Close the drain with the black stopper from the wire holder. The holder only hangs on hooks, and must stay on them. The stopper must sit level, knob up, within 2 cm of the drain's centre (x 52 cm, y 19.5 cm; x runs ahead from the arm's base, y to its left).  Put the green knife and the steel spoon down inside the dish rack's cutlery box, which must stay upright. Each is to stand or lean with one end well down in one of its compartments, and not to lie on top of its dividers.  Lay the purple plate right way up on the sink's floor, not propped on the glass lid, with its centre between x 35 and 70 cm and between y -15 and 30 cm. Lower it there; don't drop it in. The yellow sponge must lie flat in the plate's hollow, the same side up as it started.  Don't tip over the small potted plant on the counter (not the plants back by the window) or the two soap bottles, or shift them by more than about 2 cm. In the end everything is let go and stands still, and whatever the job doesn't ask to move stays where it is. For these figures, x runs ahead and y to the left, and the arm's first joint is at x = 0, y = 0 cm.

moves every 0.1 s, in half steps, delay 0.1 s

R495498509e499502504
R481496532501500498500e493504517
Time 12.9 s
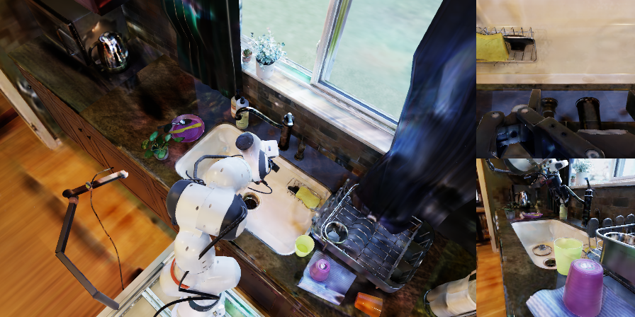C557 R537826458532590530426504567087e483708348

R456490569501502496500e486512538
R424488610502504494500e479520563
R387492648500506494500e470532587
R349498674502508494500e467544607
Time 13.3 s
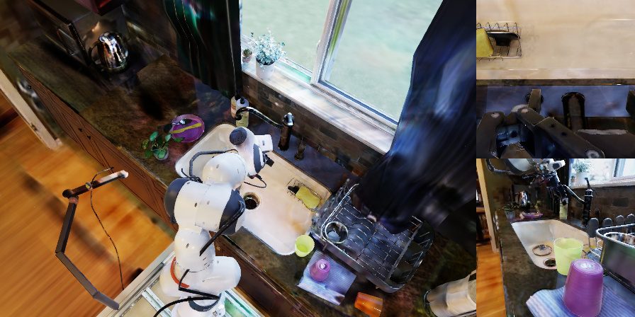C557 R527824469532589532426502567087e481710353

R311508691505510497500e465558621
R277516694509514505500e467570630
R344518640507512504500e479558600
R325518633508516510500e481566599
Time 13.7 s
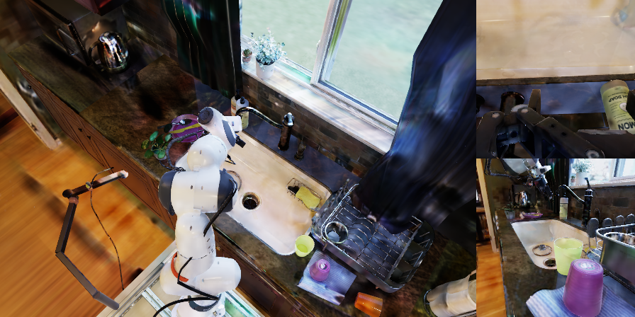C557 R490825496530589534429497570087e475717368

R304512627510522517500e486574598
R258498629514528526500e485584602
R316496597511522522500e489568578
R317490587509526527500e490574576
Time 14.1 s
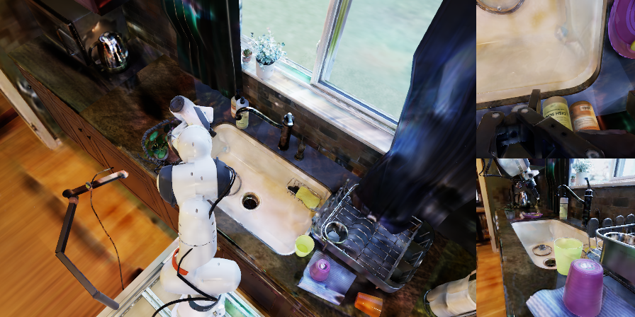C557 R459826510524590537435487575087e473725378

R330480578509532534500e496576574
R322464576509538542500e499582572
R334454569507542543500e498582568
R368452557503540542500e499576558
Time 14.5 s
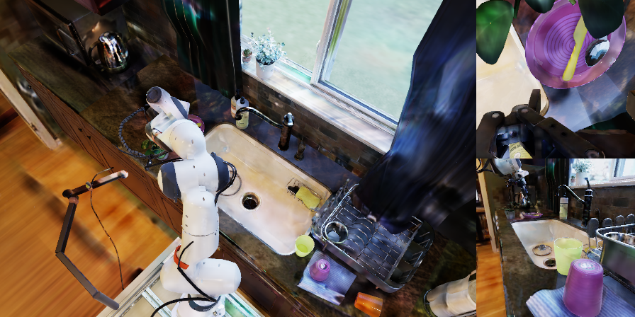C557 R428820519511592538453471583087e471735387

R410458548501536535500e501566548
R452472539499528527500e505550536
R484488527498518514500e506536524
R500498516498512508500
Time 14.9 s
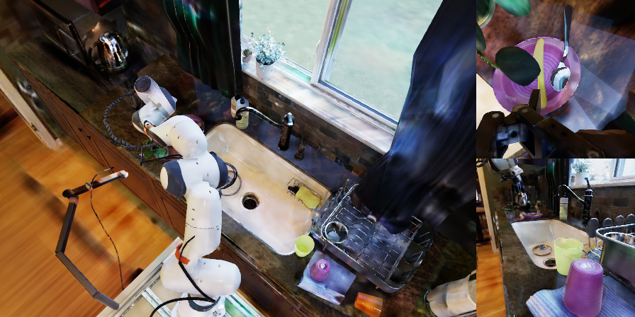C557 R419815523504592538467465588087e470740392

R506502510499506504500
R505502504
R506500502
R504498499
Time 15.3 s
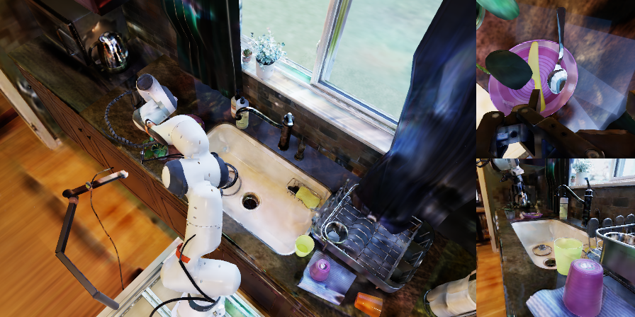C557 R419816524503592538469464588087e471742393

R504498499
R504500499
hold
hold
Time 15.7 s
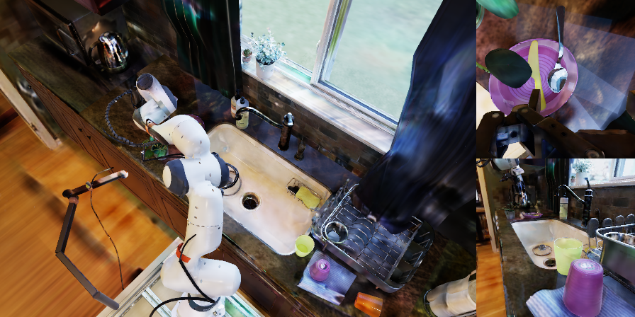C557 R419815524503592538470465589087e471742393

hold
hold
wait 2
R483510508498498501489
R468522518495498505489
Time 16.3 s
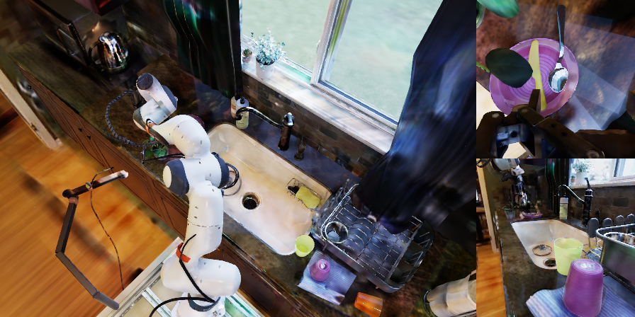C557 R419816524503593538470465589084e470744394

R442548536492494508470
R419572553491490512478
R419596555491488512469
R426612550491490512479
